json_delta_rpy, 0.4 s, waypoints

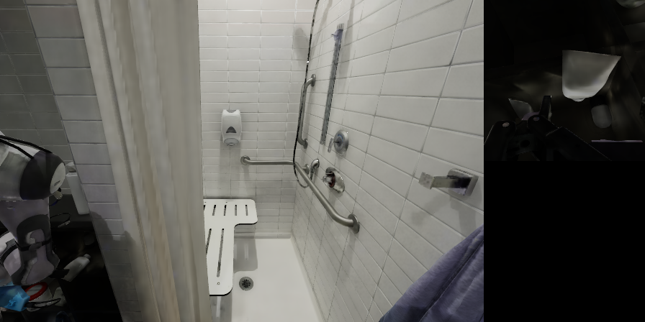R 476 481 248, 63 18 -76, -7 98 18, 88. Camera 14 -365 948, 93 16 -34, 17 -99 1

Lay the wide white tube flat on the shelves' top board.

{"arm": {"position": {"x": 63.0, "y": 17.6, "z": -70.5}, "rotation": {"roll": 0.0, "pitch": -2.9, "yaw": 1.4}}}
